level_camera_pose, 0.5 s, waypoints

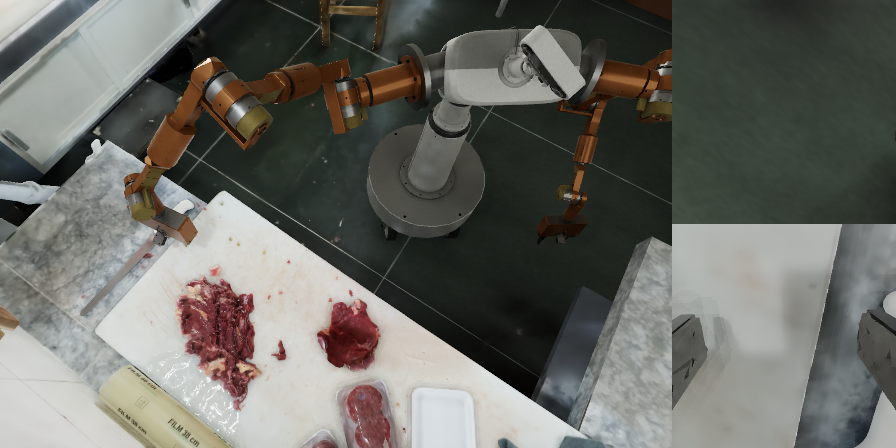R -440 1094 406, -2 100 -9, -90 2 43, 50. L 897 1660 603, 0 97 -24, -100 -1 -3, 84. Base. Head -47 40. Camera 1141, 0 93 38, 100 0 0
R390774351498600491410502543050 L724915401500597476400499497084 B500500500 E500500

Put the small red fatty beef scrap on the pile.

R417763331497598479401500516050 B500500504
